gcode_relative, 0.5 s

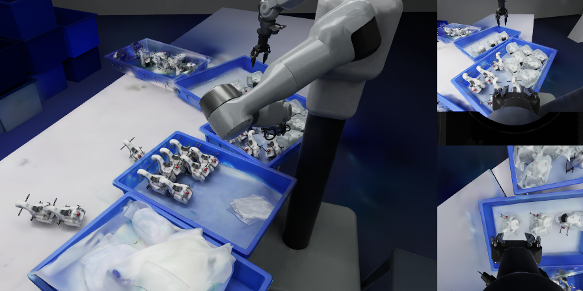R 346 -667 143, 11 -8 -99, 60 80 0, 78. L 174 -71 126, 7 -66 -75, -99 -11 0, 41. Camera 90 1039 923, 21 -76 -62, -96 -28 1

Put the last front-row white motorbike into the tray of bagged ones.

T2 G91 G1 X-4.2 Y91.5 Z58.1 A0.0 B0.0 C0.0 S42.7
